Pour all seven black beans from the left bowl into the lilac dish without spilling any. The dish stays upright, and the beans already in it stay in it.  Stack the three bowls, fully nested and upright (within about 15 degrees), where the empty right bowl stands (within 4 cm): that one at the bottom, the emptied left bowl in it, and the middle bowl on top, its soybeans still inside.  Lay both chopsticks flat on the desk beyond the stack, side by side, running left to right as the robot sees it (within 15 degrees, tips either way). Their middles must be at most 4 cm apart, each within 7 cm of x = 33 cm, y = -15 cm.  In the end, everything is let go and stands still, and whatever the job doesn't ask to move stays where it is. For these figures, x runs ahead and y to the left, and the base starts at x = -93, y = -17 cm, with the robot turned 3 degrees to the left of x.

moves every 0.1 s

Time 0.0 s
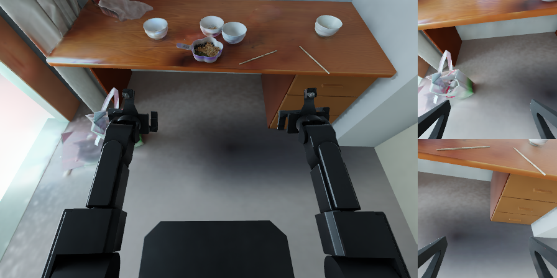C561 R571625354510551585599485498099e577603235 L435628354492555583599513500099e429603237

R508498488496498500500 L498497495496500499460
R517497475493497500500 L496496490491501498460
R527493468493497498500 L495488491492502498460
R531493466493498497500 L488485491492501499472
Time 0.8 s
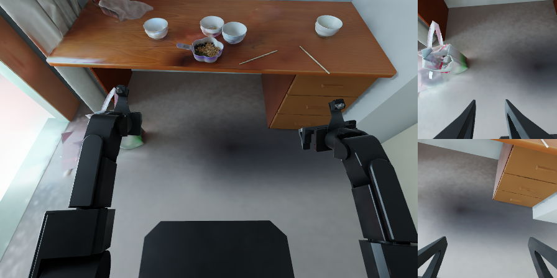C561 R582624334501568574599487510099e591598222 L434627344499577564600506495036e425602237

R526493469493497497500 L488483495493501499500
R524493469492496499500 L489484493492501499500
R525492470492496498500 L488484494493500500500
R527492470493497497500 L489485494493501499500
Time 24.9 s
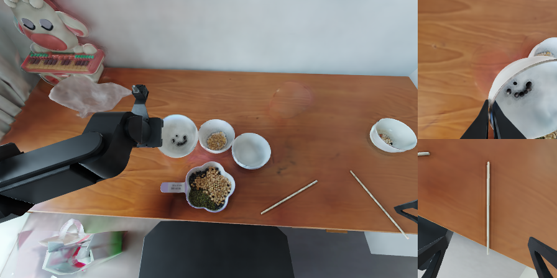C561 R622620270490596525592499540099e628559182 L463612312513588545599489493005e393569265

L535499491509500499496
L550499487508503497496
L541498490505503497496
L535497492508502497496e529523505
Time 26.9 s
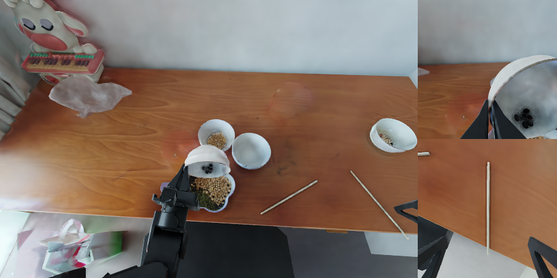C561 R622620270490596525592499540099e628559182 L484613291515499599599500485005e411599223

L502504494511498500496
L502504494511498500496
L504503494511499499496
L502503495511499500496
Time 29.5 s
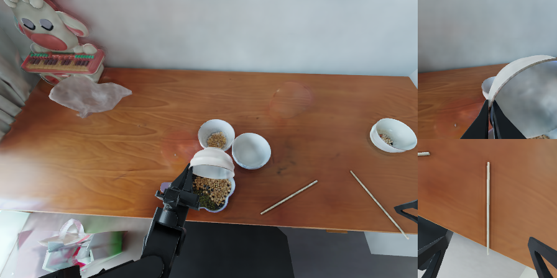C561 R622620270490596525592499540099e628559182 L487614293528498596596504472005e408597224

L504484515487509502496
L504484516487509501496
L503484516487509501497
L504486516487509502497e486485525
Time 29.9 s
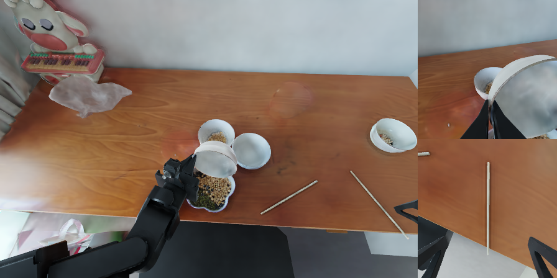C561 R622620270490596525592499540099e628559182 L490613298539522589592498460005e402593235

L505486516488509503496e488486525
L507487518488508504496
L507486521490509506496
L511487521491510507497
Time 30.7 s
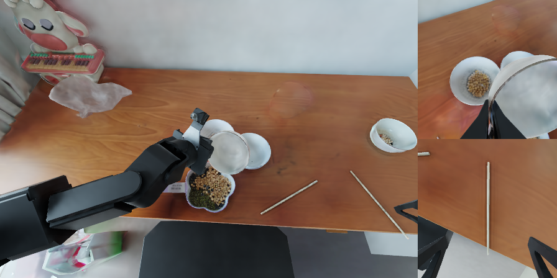C561 R622620270490596525592499540099e628559182 L500611308552563558577493437005e403584260

L517497519490510508497
L516499519489510509497
L516498519490509509497
L516498519490509510497
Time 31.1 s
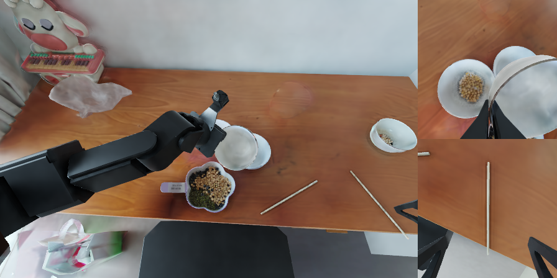C561 R622620270490596525592499540099e628559182 L507612312550578536568490428005e410579274

L517500517490510511497
L516501517491509512497e526486532
L515501516491509512497e528484531
L516502514490509512497
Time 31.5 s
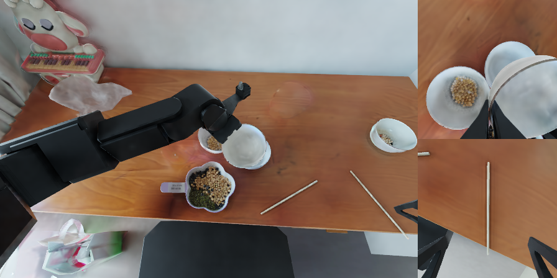C561 R622620270490596525592499540099e628559182 L514613315541590515558487420005e420573286

L513501517493508514497
L514502515493508514497
L514503512492509514497e534467533
L514505513492509514497e537462533
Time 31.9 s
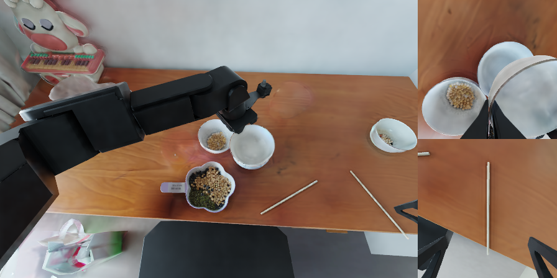C561 R622620270490596525592499540099e628559182 L521615318524597497548485414005e434565298

L510505518494509516497
L507514514494506513497
L505520510496503509497e528481513
L500519508497501507497e521480511
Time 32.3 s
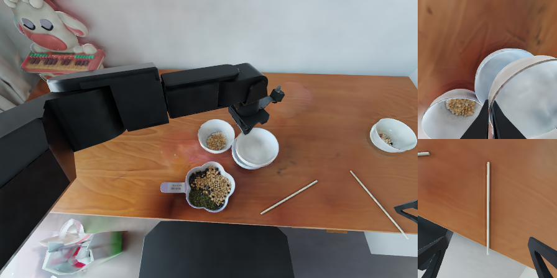C561 R622620270490596525592499540099e628559182 L525621319510599486541483411005e446557304

L494511513501501506497
L497507509
L497508504
L498509501e506487506
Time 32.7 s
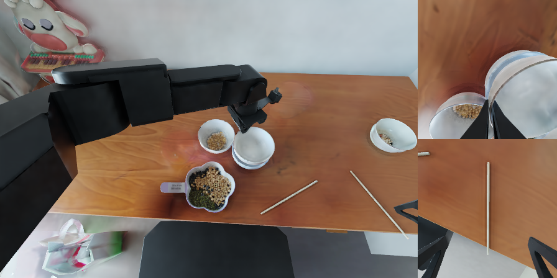C561 R622620270490596525592499540099e628559182 L525624322509599486542484411005e449555306

L498508501e507484507
L494505506503502504497
L496504507
L496505503
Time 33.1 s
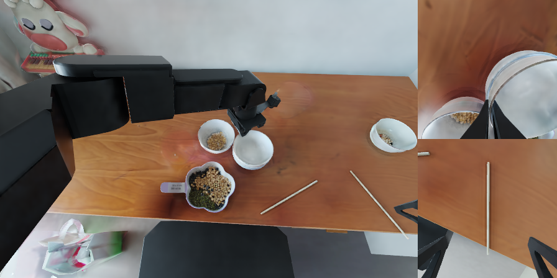C561 R622620270490596525592499540099e628559182 L525627322507599487542485410005e451552307

L498502502
L498501502e502492503
L497500502e502492503
L496498503
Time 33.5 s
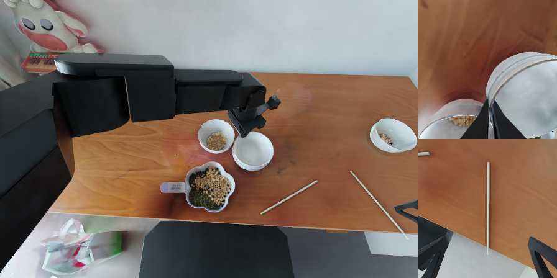C561 R622620270490596525592499540099e628559182 L525628321508599487541485410005e452552307

L497498504
L497498504
L498498504
L499499502
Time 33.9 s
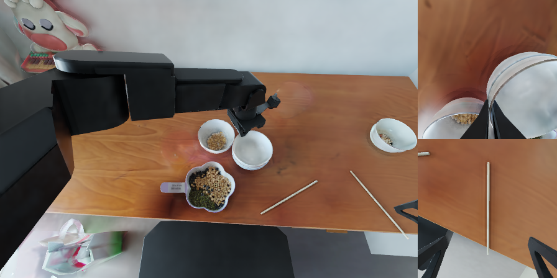C561 R622620270490596525592499540099e628559182 L525627322507599488541486410005e452551307

hold
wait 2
L499499501500500500521
L500499500499500500521
L499500500499499500515
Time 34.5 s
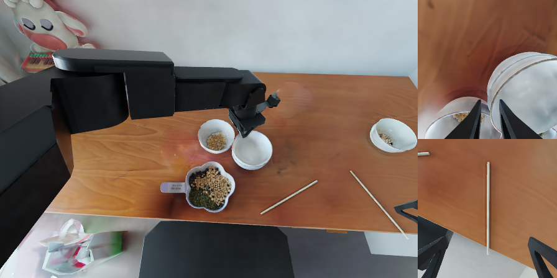C561 R622620270490596525592499540099e628559182 L525627322506599488541486410023e452550307

hold
hold
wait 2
L498485500
L497470501
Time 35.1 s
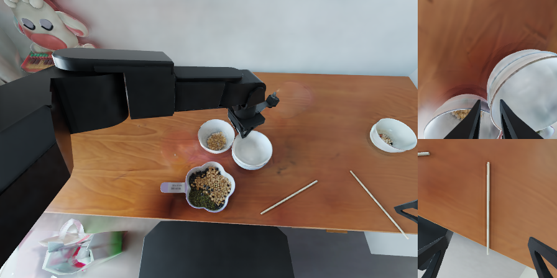C561 R622620270490596525592499540099e628559182 L524625322505599486543485411024e451550308

L485471507501496498500
L471481515502491498500
L460494513500488500500e465486500
L462497512500489500500e468486499
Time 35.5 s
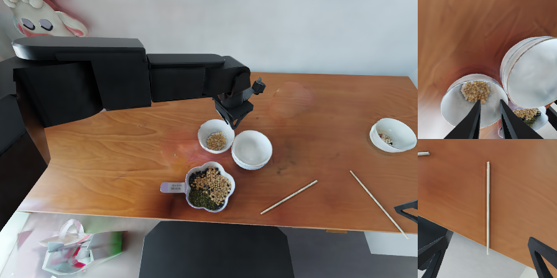C561 R622620270490596525592499540099e628559182 L514619326509599487554484418024e441545308

L464496513502492501500
L468499509501491500500
L474500506500493500500
L481499504499495500500
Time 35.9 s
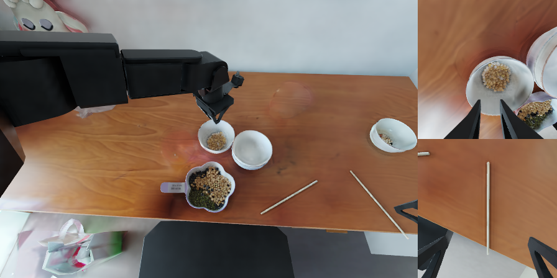C561 R622620270490596525592499540099e628559182 L502619330508599489563486423024e432543307

L486499504500496499500
L486499504500496499500e489492499
L487499503500496500500e491491499
L487498504501498501500
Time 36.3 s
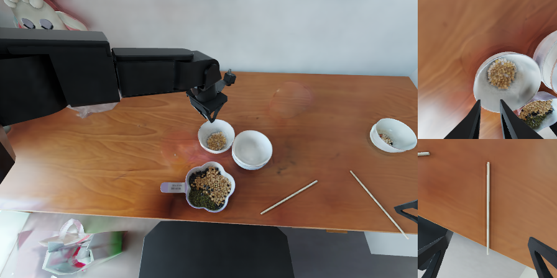C561 R622620270490596525592499540099e628559182 L499620331510599489567485427024e429542306

L489498503501498500500
L488499503
L489498503500498500500
L490498503500497500500
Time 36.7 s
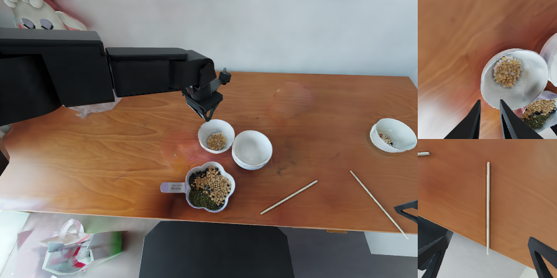C561 R622620270490596525592499540099e628559182 L496620332510599490569485429024e427541306

L492498502
L495499501e497494500
L498498500e499494501
L496497501
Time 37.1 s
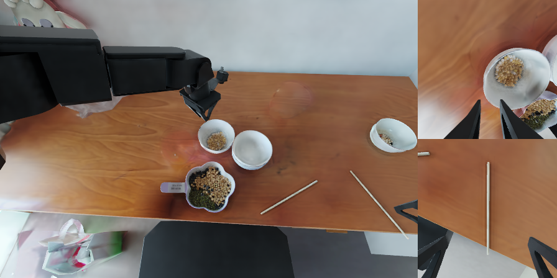C561 R622620270490596525592499540099e628559182 L495620333511599490570485430024e426540306

L498498500
L498499499
L497499500
L497499501
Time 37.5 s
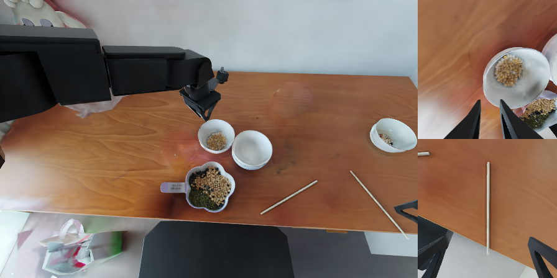C561 R622620270490596525592499540099e628559182 L495619333511599490570485430024e426540306

L498499501
hold
hold
hold
L500509501500500500513
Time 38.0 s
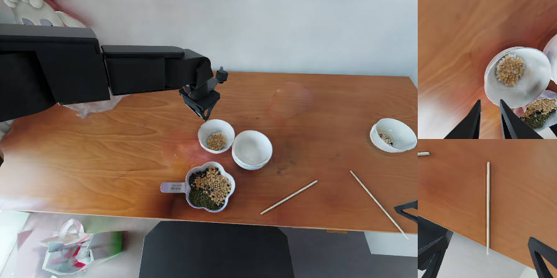C561 R622620270490596525592499540099e628559182 L494619333511599490570485430026e426540305

L500517501500500500513
L499523500500500501507
L500525499
L504523495
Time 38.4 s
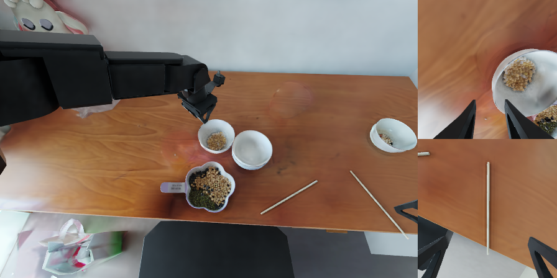C561 R622620270490596525592499540099e628559182 L493625334511599492570487430036e426542305

L506514496
L506512497
L505513498
L505515496
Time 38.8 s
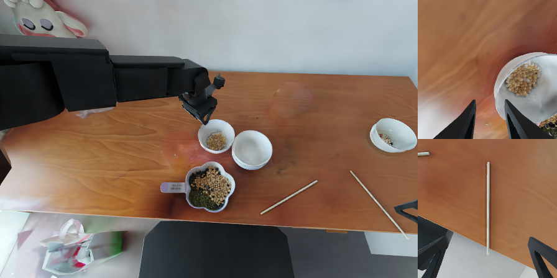C561 R622620270490596525592499540099e628559182 L493628335511599492570487430036e428543305

L506515495
L506514495
L506513496
L506510496
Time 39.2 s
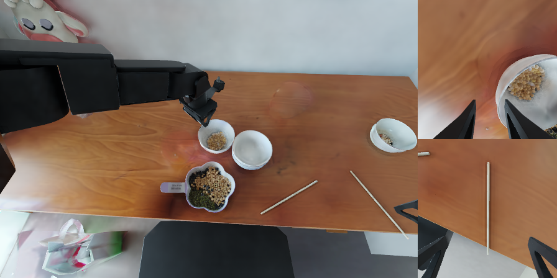C561 R622620270490596525592499540099e628559182 L493630335511599492570487430036e429545305

L506508496
L506507495
L506506495
L506506495
L506506495
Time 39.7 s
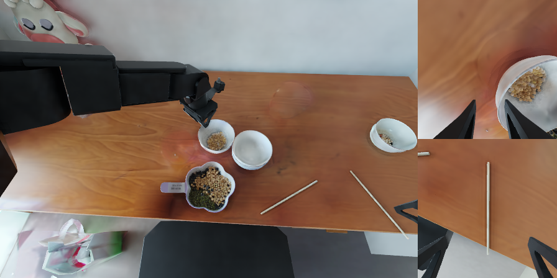C561 R622620270490596525592499540099e628559182 L493631335511599491570486430036e429546305

L505505496
L502502498
hold
hold
hold
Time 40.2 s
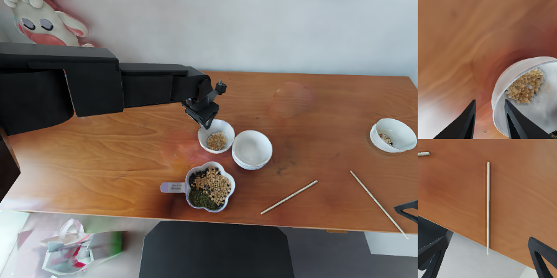C561 R622620270490596525592499540099e628559182 L494632334511599491570486430036e430546305

L500500500500500500465
L501500500500500500465
L500500500500500500480
hold
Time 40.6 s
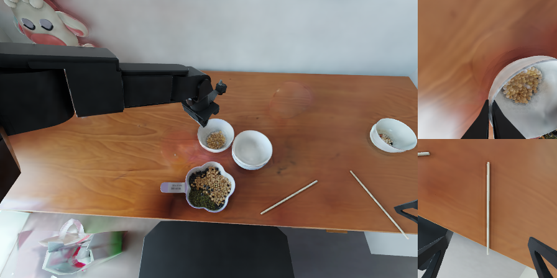C561 R622620270490596525592499540099e628559182 L494632334511599490569486429004e430546305

hold
hold
L497489502
L493477504
L494463504
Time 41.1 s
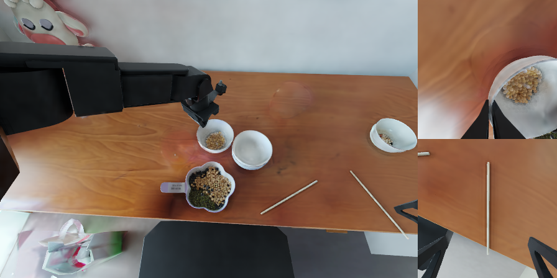C561 R622620270490596525592499540099e628559182 L493630333509599489570486430004e429545305

L495451506
L499448508502500498497
L502450506502500497497
L501468504
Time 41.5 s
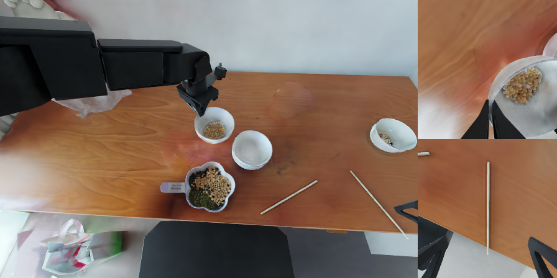C561 R622620270490596525592499540099e628559182 L493616334509599490570486430004e425537306

L499482504
L498490503
L498491503
L498491503
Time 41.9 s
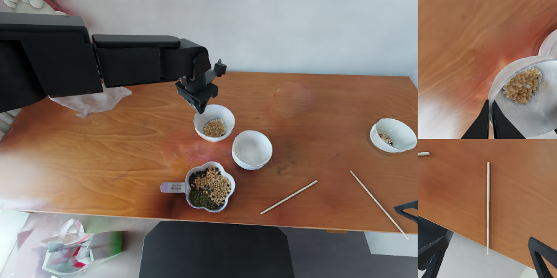C561 R622620270490596525592499540099e628559182 L493613334510599490570486430004e424536306

L499493503
L500496501
hold
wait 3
L513495494
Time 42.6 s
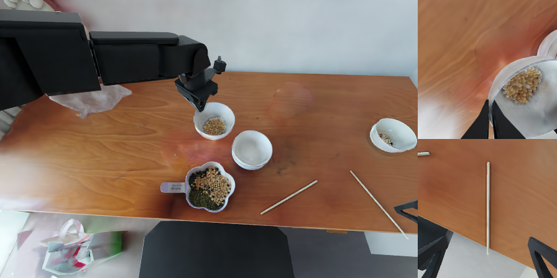C561 R622620270490596525592499540099e628559182 L492612334510599491571486431004e424535306

L525491487
L527492486500503499497
L535494483500505498497
L536497482
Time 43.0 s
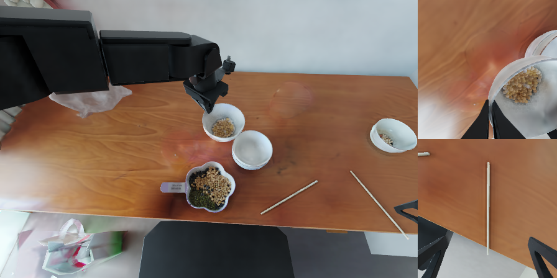C561 R622620270490596525592499540099e628559182 L500610331510599491572487432004e428535307

L541498478e531499509
L532499481499504499497e525497507
L528502484500504501497
L528506484
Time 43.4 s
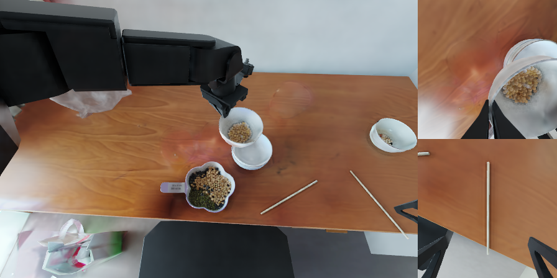C561 R622620270490596525592499540099e628559182 L511608326511599491572486432004e436535309

L535508479
L526507482499504500497
L514518486499503500497
L506527490
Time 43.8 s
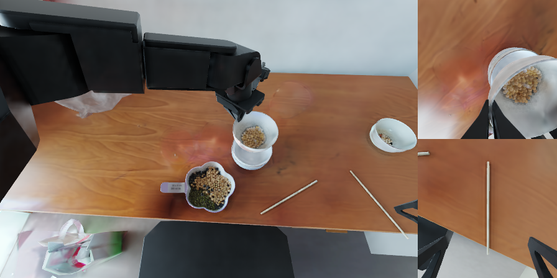C561 R622620270490596525592499540099e628559182 L519608322512599492570486430004e443536310

L505530490498501502497
L506522492
L506517495
L504517496
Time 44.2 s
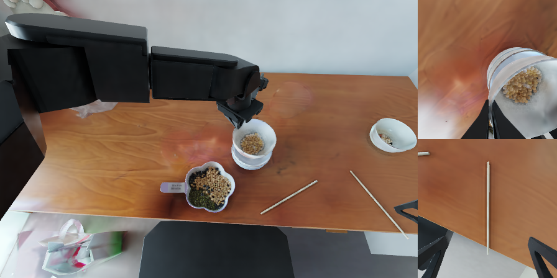C561 R622620270490596525592499540099e628559182 L520615321512599491570486430004e445540310

L503518495
L503517494
L504516494
L505515494
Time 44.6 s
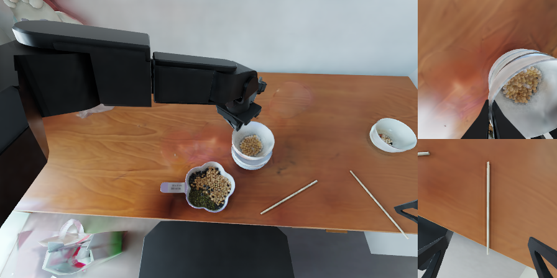C561 R622620270490596525592499540099e628559182 L520618321512599491570486430004e445542309

L504516494
L503514495
L502512495
L503510496
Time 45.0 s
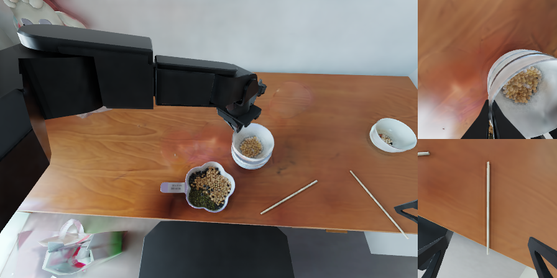C561 R622620270490596525592499540099e628559182 L520620321512599491570485430004e445543309

L503509495
L503509495
L503509495
L502506496
L501503499
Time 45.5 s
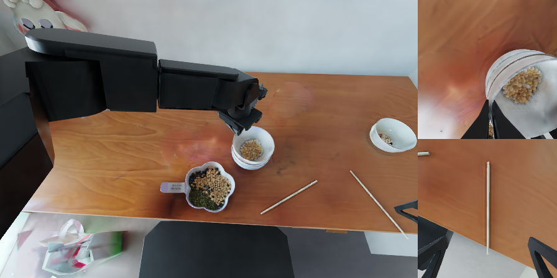C561 R622620270490596525592499540099e628559182 L521622320511599490570486430004e447544309

hold
hold
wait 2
R499506501500500500460 L500500499500500500521
R499512502500500500460 L500500500500500500521
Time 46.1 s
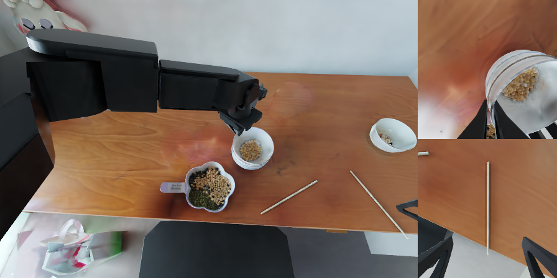C561 R623621271490596525592499540074e628559183 L521622320511599490570486430015e447544309

R498521502499500500460 L500500500500500500516
R497524505499501500472
R495528504499501501488
R494531503
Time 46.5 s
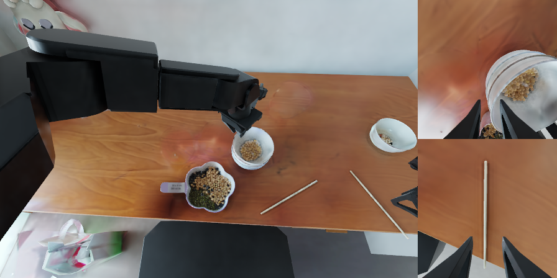C561 R622629273492596525591497541035e627563186 L521622320511599491570486430024e447544309

R496530501 L499484499
R496528501 L498469499
R497519500 L500471500
R496514498 L486473505503498498500
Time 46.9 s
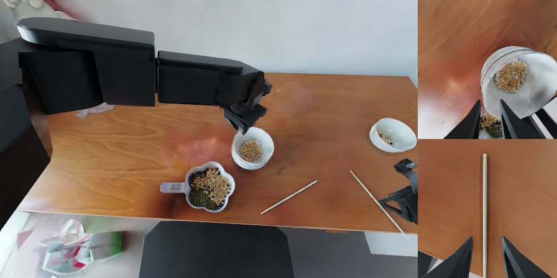C561 R622637274491596525592498540035e626567189 L521616319510599491570487430024e445540310

R497512498 L469479503503493500500
R496513498 L461478501503493500500
R496511499 L464480501504495499500
R496509499 L464485499504495499500
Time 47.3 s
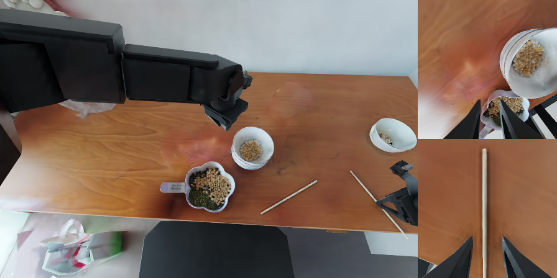C561 R622639274491597525592498540035e626568189 L508611318509599495576490436024e434537308

R497508499 L461489499504494500500
R496506498 L472490501503496500500
R496506498 L473490500503496500500
R496507499 L468489501505494500500
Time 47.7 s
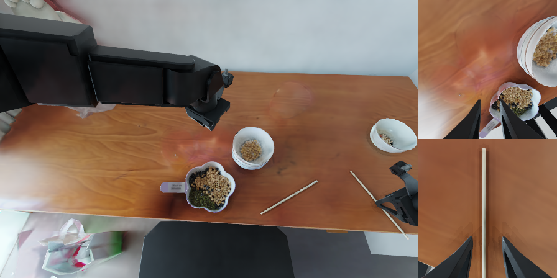C561 R622640274491596525592498540035e625568189 L497609318509600500581493442024e424536305

R496508499 L458489500505493500500
R495506498 L470491501503496500500e470497487
R495506498 L472491499503496500500e473498486
R496506499 L471491498503494499500
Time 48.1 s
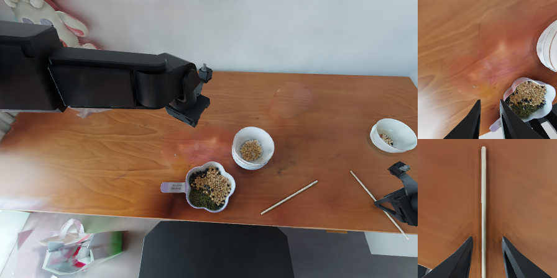C561 R622641274491596525592498540035e625569190 L487607319508599506584496447024e414535301

R496507499 L464494495502494500500
R496507499 L470495497502495500500
R495506498 L478495496502496500500
R495506498 L482496496502497499500
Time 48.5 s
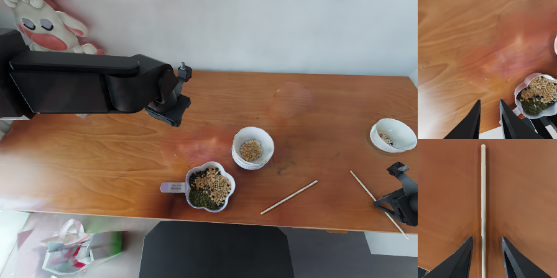C561 R622642274491596525592498540035e625569190 L475605318507599510588499453024e404533296

R496506498 L483496497501497499500
R496506498 L484497497
R496505499 L488496498501498500500
R496505499 L489496498
